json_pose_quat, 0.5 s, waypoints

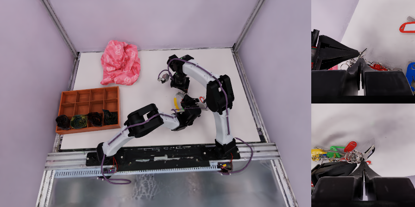R 360 -151 70, 1 -6 -100, 94 -33 3, 2. L 327 -161 62, 93 -31 -17, -32 -51 -80, 2. Camera -177 47 947, 47 -2 -89, -5 -100 0
{"right": {"position": [0.360, -0.151, 0.070], "rotation": [0.028, 0.817, 0.576, -0.011], "gripper": 0.002}, "left": {"position": [0.327, -0.161, 0.062], "rotation": [0.198, -0.615, 0.454, -0.614], "gripper": 0.002}}

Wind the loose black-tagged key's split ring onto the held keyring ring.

{"right": {"position": [0.351, -0.160, 0.060], "rotation": [0.033, 0.816, 0.575, -0.051], "gripper": 0.000}, "left": {"position": [0.324, -0.161, 0.063], "rotation": [0.207, -0.612, 0.464, -0.606], "gripper": 0.000}}
